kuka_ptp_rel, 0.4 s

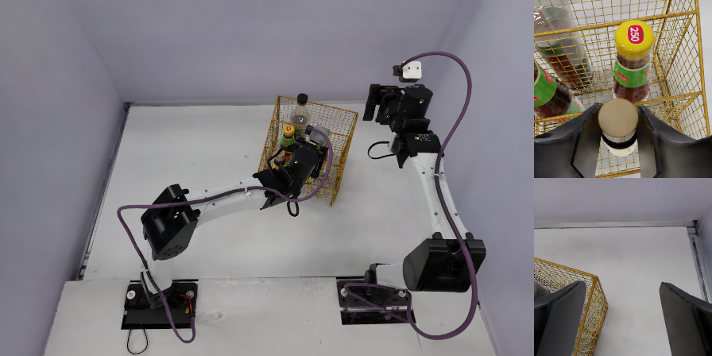R joints -3 78 77 -15 0 0, 436 -322 325, 96 -4 -28, -4 -100 1, 68. L joints -60 111 86 6 -31 -9, 355 -137 201, 85 -44 -29, -46 -89 -1, 28. Camera -168 2 950, 51 -1 -86, -1 -100 0

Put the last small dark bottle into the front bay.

R: GRIP(67.6)
L: PTP_REL {A1 -0.07, A2 0.67, A3 -1.99, A4 2.60, A5 -0.06, A6 -0.05}
L: GRIP(0.0)
